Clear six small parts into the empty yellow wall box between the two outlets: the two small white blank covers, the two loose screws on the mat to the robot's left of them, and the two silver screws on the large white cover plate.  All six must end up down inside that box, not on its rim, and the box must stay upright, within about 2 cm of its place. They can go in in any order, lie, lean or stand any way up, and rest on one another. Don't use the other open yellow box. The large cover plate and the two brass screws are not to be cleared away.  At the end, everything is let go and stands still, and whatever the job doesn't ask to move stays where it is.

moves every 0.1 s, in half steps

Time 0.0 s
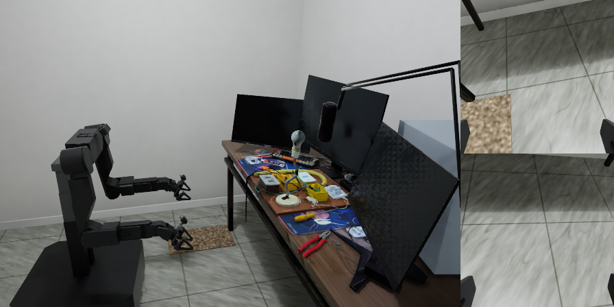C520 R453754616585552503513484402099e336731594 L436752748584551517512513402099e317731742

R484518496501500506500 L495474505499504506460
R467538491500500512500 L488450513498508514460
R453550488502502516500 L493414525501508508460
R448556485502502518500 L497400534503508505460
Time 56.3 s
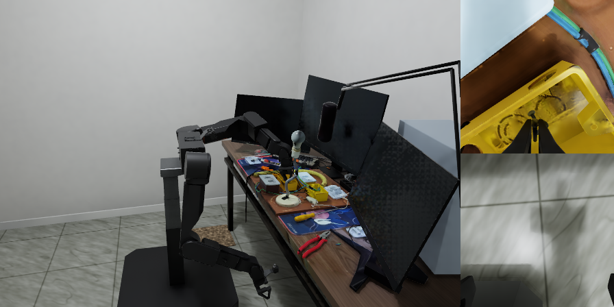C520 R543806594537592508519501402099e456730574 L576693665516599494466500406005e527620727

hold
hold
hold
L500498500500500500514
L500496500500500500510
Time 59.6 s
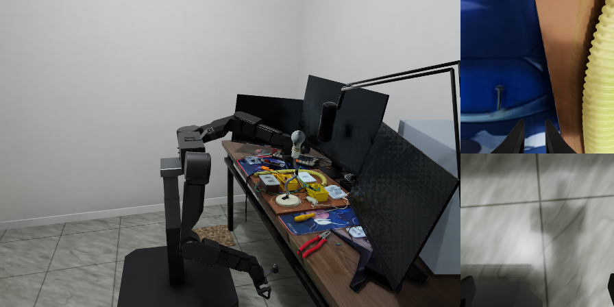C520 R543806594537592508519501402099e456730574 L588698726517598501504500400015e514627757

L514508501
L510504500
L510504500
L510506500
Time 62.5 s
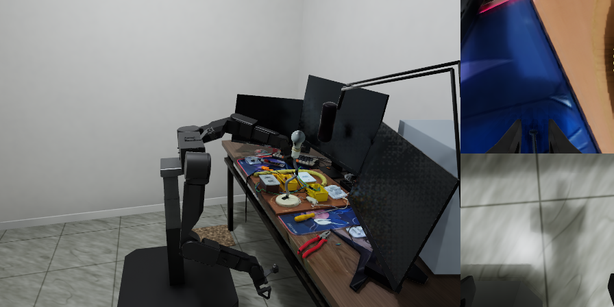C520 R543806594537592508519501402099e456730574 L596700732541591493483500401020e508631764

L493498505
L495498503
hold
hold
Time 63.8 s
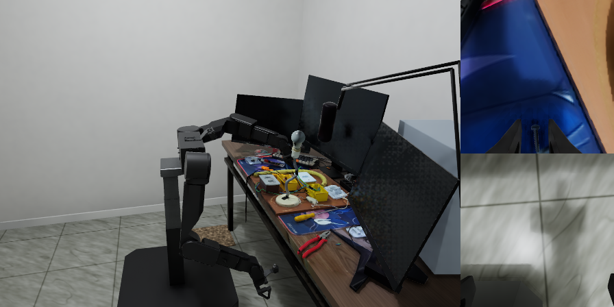C520 R543806594537592508519501402099e456730574 L595700733541591492483499401020e507632765

L496518501
L498514502
L500510502
L500508502
L498508502
L500508502
L498508502
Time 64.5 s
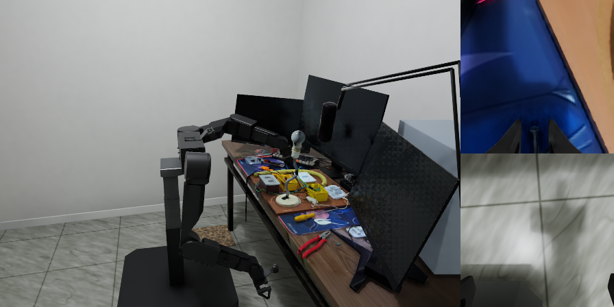C520 R543806594537592508519501402099e456730574 L595702733541591492483499401020e507633765

L500506502
hold
hold
L500500500502500500495
L500498500502500500495
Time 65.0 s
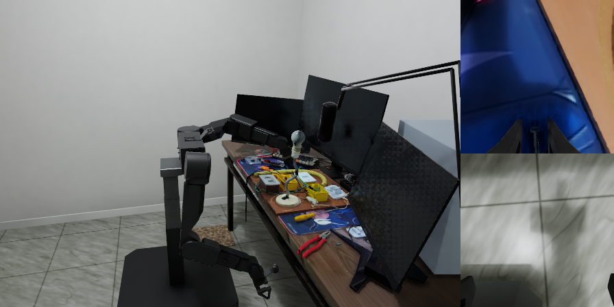C520 R543806594537592508519501402099e456730574 L595702733541591493483500401017e507633765

L500498498500500500491
L500498498500502500493
L500498498500502500494
L500498500500500500495
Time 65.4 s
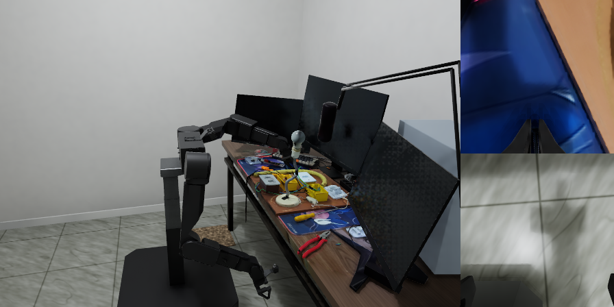C520 R543806594537592508519501402099e456730574 L594702733541591492482500402005e507633765

L500498502500498500495
L500498500500500500495
L500498498500500500495
L500498500500500500505
L500492500
L500486500
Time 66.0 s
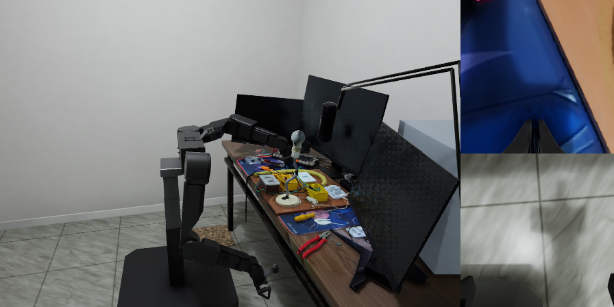C520 R543806594537592508519501402099e456730574 L594702733541591493483500402005e507633765

L496480499
L496472499
L486468499
L475470501
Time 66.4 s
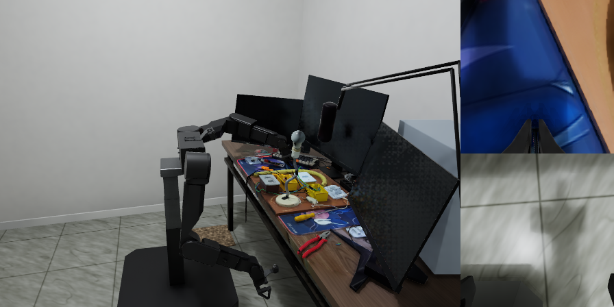C520 R543806594537592508519501402099e456730574 L592700733540591493483500401005e506631766

L461470488
L457468471
L460460445
L460456431498506500500
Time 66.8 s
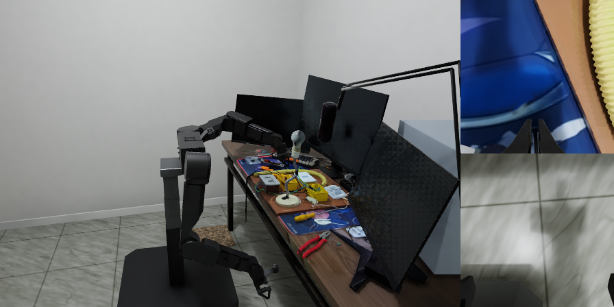C520 R543806594537592508519501402099e456730574 L585696729540592495485501401005e502629769

L468454425498506502500
L477450420499506504500e516486483
L490450415499504504500e528486471
L496454404499506504500
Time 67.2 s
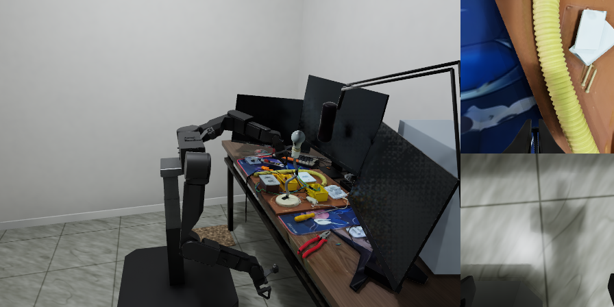C520 R543806594537592508519501402099e456730574 L580689718535594495487500401005e505626766

L494460405500506508500
L499456410501504506500
L499460410499502506500
L501466413498500508500
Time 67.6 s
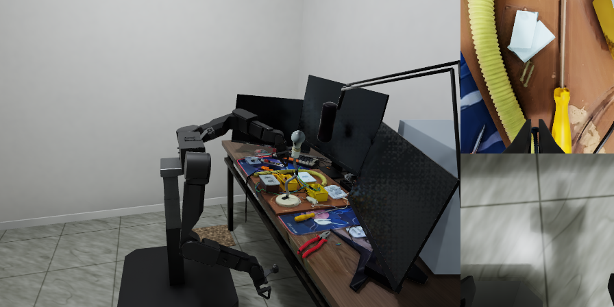C520 R543806594537592508519501402099e456730574 L578685703527596496487500401005e512622756

L500468414500498508500
L506468418501496506500
L508470418499496506500e535486433
L507474420499496506500
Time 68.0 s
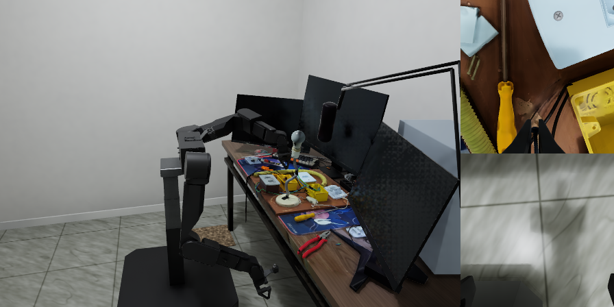C520 R543806594537592508519501402099e456730574 L576682687520598498489500401005e520619744

L507484420499496504500
L503492419499496506500
L501500421
L502508427
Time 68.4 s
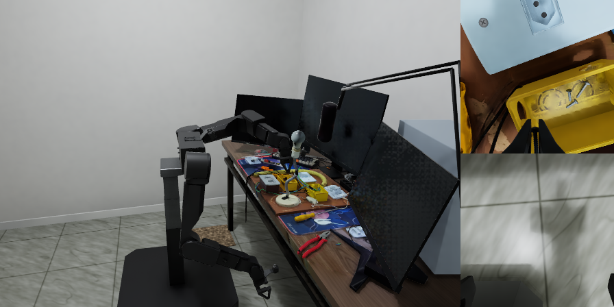C520 R543806594537592508519501402099e456730574 L576682673518598499491501400005e525619733

L501508451
L499524465
L501532476
L498526477
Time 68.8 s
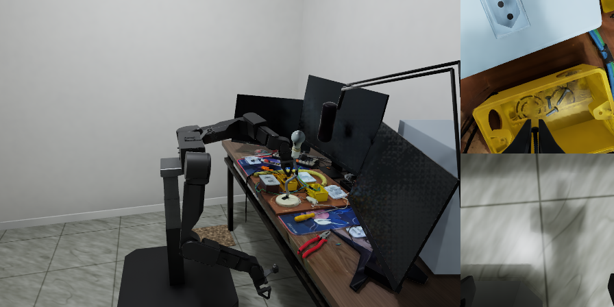C520 R543806594537592508519501402099e456730574 L576686668518598499491500400005e527622728

L498524481e508510481
L504520489e507508487
L503522494
L503522493
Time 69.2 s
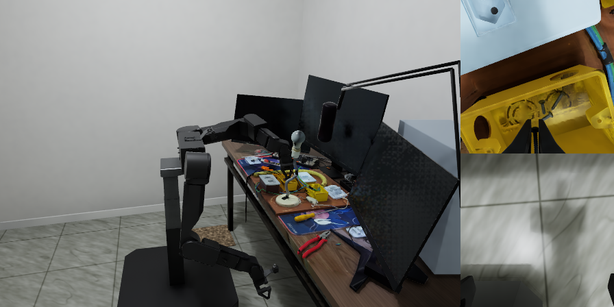C520 R543806594537592508519501402099e456730574 L576689667517598498491499400005e528623727

L502520492
L503516494
L503516494
L503520494
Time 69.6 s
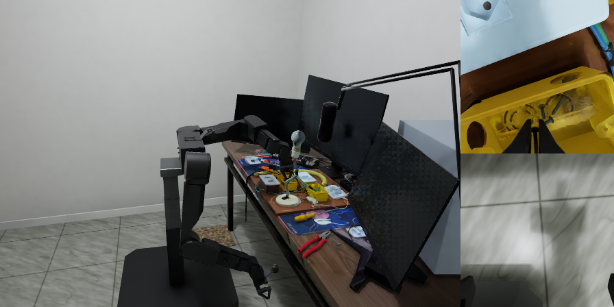C520 R543806594537592508519501402099e456730574 L576691667517598498491499400005e528625727

L501520494
L503512494
L503506493
L503504493
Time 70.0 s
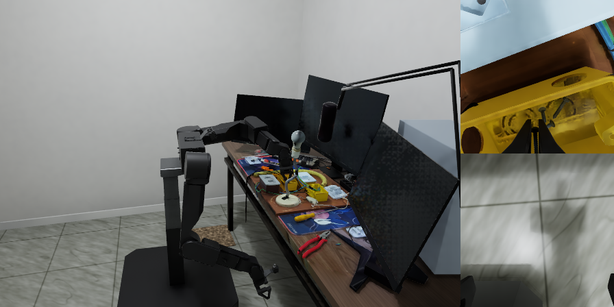C520 R543806594537592508519501402099e456730574 L575693667517599498491499400005e529626727

L503504493
L505504493
L505504493
L503504496
hold
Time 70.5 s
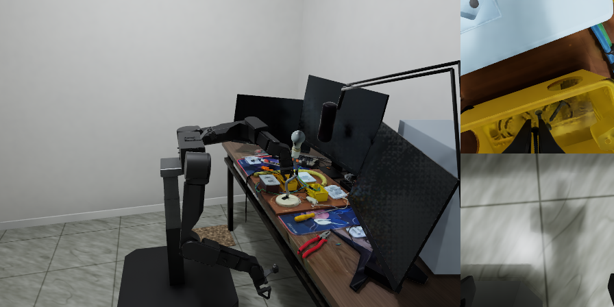C520 R543806594537592508519501402099e456730574 L576693666517599498491499400005e529627726

hold
hold
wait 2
L500498500500498500525
L498496500500498500525
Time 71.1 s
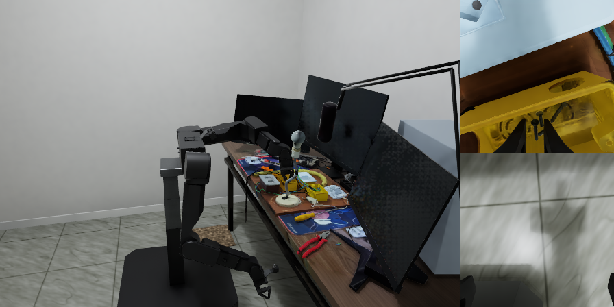C520 R543806594537592508519501402099e456730574 L576693666517598498492499400020e529626726

L500476500500500500516
L500458500
L506440513501504496500
L512426525501508494500
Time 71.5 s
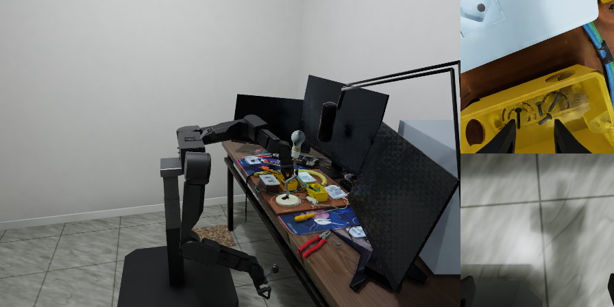C520 R543806594537592508519501402099e456730574 L576690666516599498490500401029e528624726

L512440551499510496500
L515460578499510496500
L517480593501510496500
L514484584501512494500
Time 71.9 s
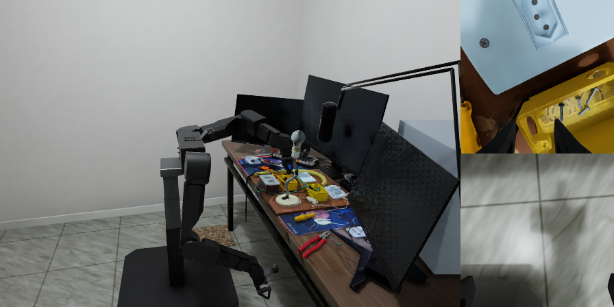C520 R543806594537592508519501402099e456730574 L580684679518598495479499402029e523619737

L514492576501512496500
L516500576501512496500
L524512576501508496500
L532524575501506496500
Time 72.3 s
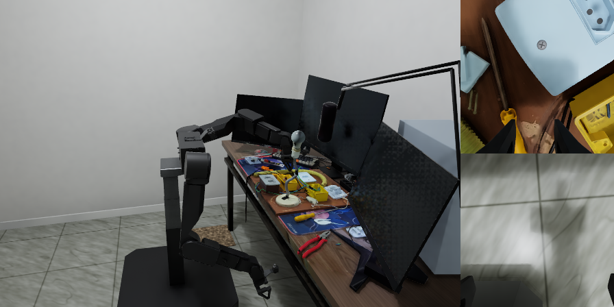C520 R543806594537592508519501402099e456730574 L583685690520598493466500406029e519620745

L537538570498502500500
L533542563500498502500
L525524550
L525512541
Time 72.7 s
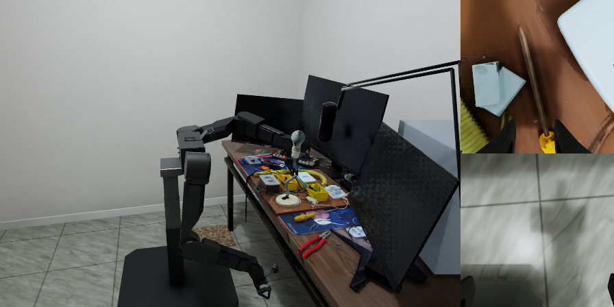C520 R543806594537592508519501402099e456730574 L589692698519598493464500407029e519625747

L526510536
L527516538
L515512525
L515504519
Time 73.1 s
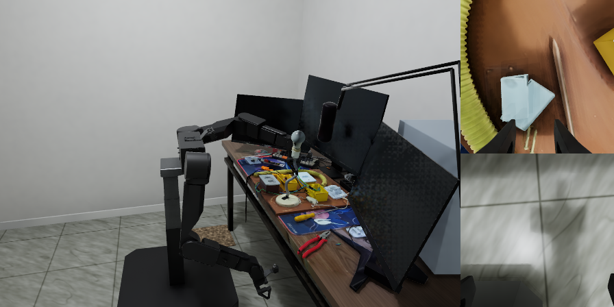C520 R543806594537592508519501402099e456730574 L593694703520598493465500406029e520627747

L516500511
L518502510
L518504503
L512502502
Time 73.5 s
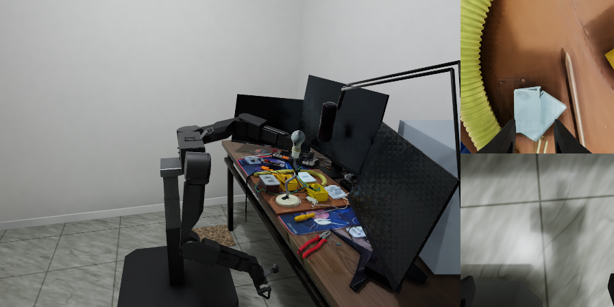C520 R543806594537592508519501402099e456730574 L596695704520598493466500406029e521627746

L511502504
L513502507
L511502504
L506502501
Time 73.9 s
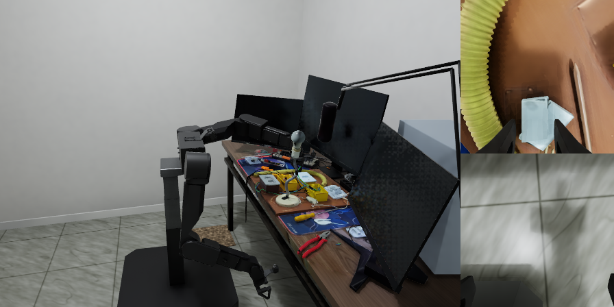C520 R543806594537592508519501402099e456730574 L598695705520598493466500406029e522628745

hold
hold
hold
L498502500500502500500
L498506500
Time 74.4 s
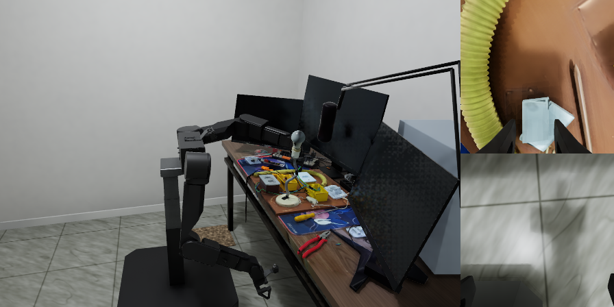C520 R543806594537592508519501402099e456730574 L598695705520598493466500406029e522628745

L498510500
L500514502
L500510500
L500508502
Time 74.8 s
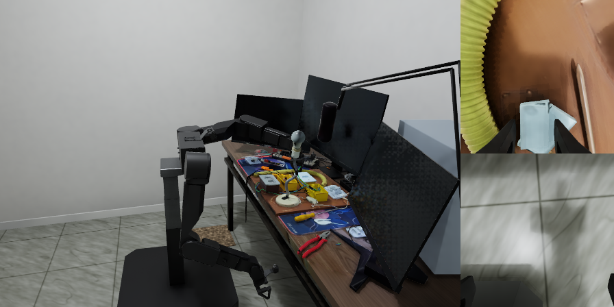C520 R543806594537592508519501402099e456730574 L598697705520598493465500406029e522629745

hold
hold
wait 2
L500500500498500500495
L500500500498500500495
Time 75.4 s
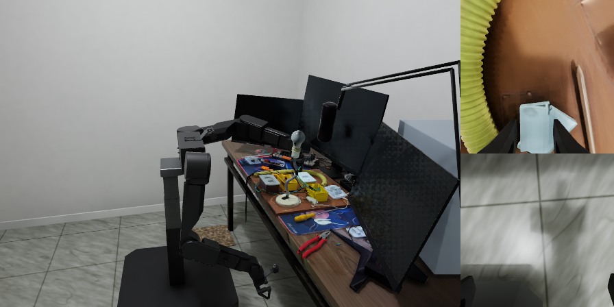C520 R543806594537592508519501402099e456730574 L598698705520598493465500406025e522629745

L500500502500500500490
L500498502500500500490
L500498502500500500490
L500498502500500500490
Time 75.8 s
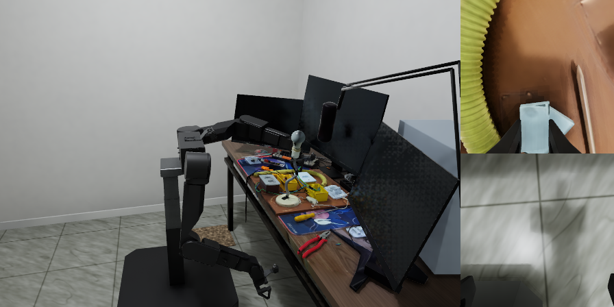C520 R543806594537592508519501402099e456730574 L598698705520598493465500406019e522629745

L500498502500500500495
L500498500500500500495
L500498500500500500495
L500498500500500500505
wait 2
L500492498
L500486500
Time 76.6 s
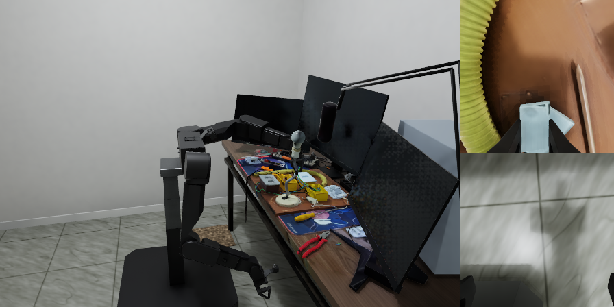C520 R543806594537592508519501402099e456730574 L598698705520598493465500406019e522629745

L498480500
L496478497
L485478495
L473478491
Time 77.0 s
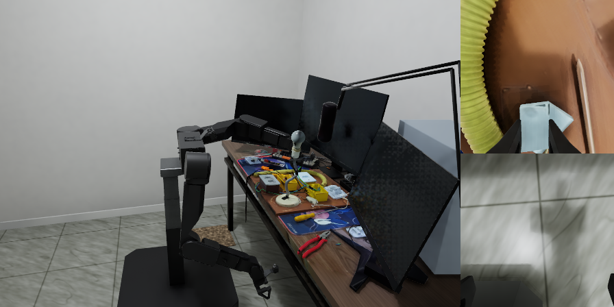C520 R543806594537592508519501402099e456730574 L596697705519598494467501406019e521628746

L459474490
L455470491
L451456480498508498500
L451448468496510499500
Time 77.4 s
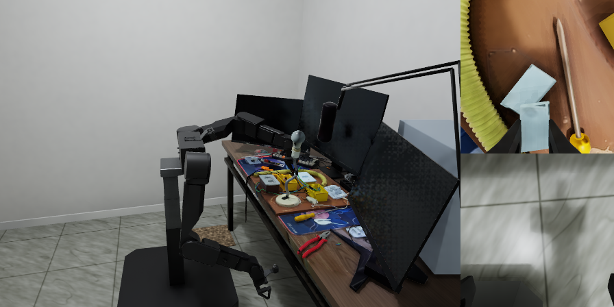C520 R543806594537592508519501402099e456730574 L588693704519598494466501406019e518625750

L452442452498510502500
L456442445499508504500
L462448434501504506500
L468452425502500509500
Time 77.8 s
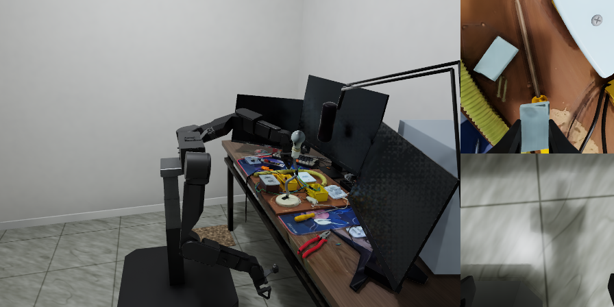C520 R543806594537592508519501402099e456730574 L581685696514599495467499405019e517619748

L473462409504496509500e523452431
L477466408504492509500e523452423
L481478417508492510500
L483490421504490511500
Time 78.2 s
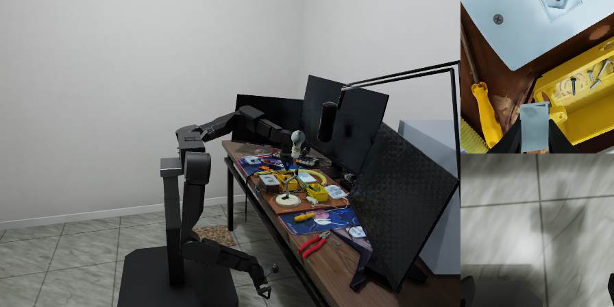C520 R543806594537592508519501402099e456730574 L576681680505600498474499403019e522614735

L492504427502490509500
L498508435503494507500
L499508455e511492451
L498518467
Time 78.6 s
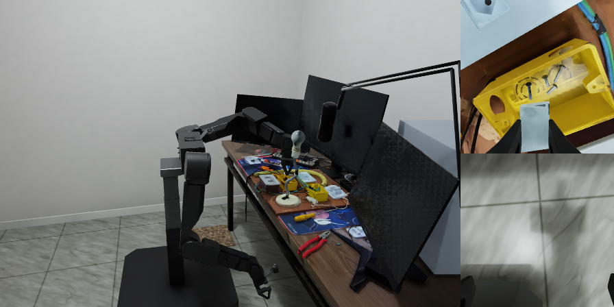C520 R543806594537592508519501402099e456730574 L574683669501600499477499403019e526613724

L503524482
L503516482
L498526487
L499528494
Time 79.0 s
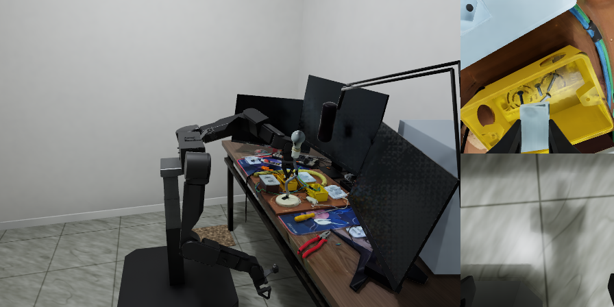C520 R543806594537592508519501402099e456730574 L575686666501600499478500402019e527615722

L498528498
L498524498
L498516498
L500516498
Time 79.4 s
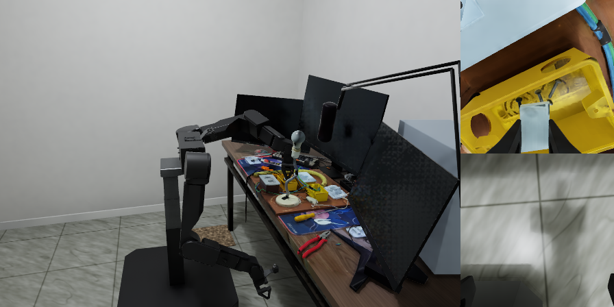C520 R543806594537592508519501402099e456730574 L574689667501600499478499402019e528617722

L501518496
L498522498
L501520496
L501512496
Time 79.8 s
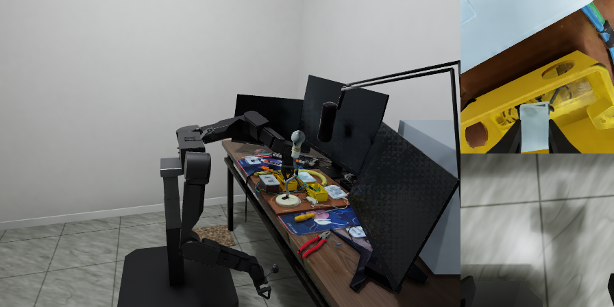C520 R543806594537592508519501402099e456730574 L574691667501600499478499402019e528618722

L501508496
L501504496
L501506496
L501506496
L501506496
L500504498
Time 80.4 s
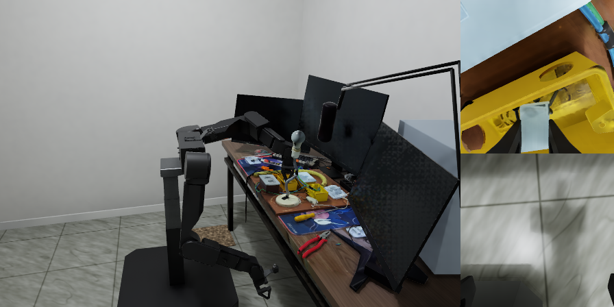C520 R543806594537592508519501402099e456730574 L574692666501600499478500402019e528619722

hold
hold
hold
hold
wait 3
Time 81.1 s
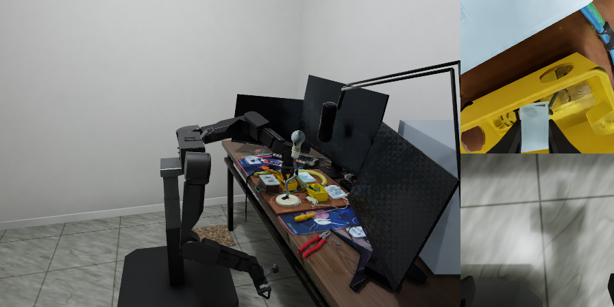C520 R543806594537592508519501402099e456730574 L574692666501600500478500402019e528619722

hold
hold
hold
hold
